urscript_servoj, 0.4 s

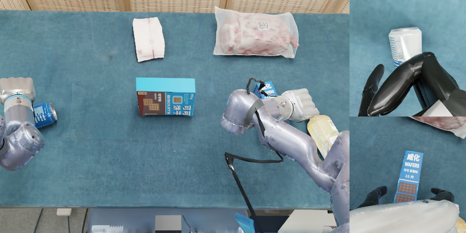R joints 51 -116 62 -70 -4 103 -51, 447 -304 81, 45 20 -87, 41 -91 1, 87, tips -7 78 135, -17 148 141, -25 76 98, -38 82 79, -53 78 68. L joints -62 -79 6 -95 -7 72 47, 416 390 81, 0 0 -100, 95 30 0, 88, tips 5 75 136, 17 150 140, 25 80 93, 39 85 77, 54 82 65. Camera 0 2 854, 46 -1 -89, 2 -100 2
servoj([0.8860, -2.0196, 1.0760, -1.2269, -0.0724, 1.7977, -0.8945]) # right
rq_move(42) # right
set_thumb([-0.007, 0.078, 0.135]) # right
set_index([-0.017, 0.148, 0.141]) # right
set_middle([-0.025, 0.076, 0.098]) # right
set_ring([-0.038, 0.082, 0.079]) # right
set_little([-0.053, 0.078, 0.068]) # right
servoj([-1.0776, -1.3768, 0.1129, -1.6553, -0.1167, 1.2592, 0.8182]) # left
rq_move(34) # left
set_thumb([0.005, 0.075, 0.136]) # left
set_index([0.017, 0.150, 0.140]) # left
set_middle([0.025, 0.080, 0.093]) # left
set_ring([0.039, 0.085, 0.077]) # left
set_little([0.054, 0.082, 0.065]) # left

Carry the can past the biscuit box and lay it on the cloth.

servoj([0.8883, -2.0209, 1.0303, -1.1940, -0.0426, 1.7619, -0.8363]) # right
rq_move(24) # right
servoj([-1.0624, -1.4162, 0.1117, -1.6112, -0.1116, 1.2524, 0.8129]) # left
rq_move(20) # left
set_index([0.017, 0.149, 0.140]) # left
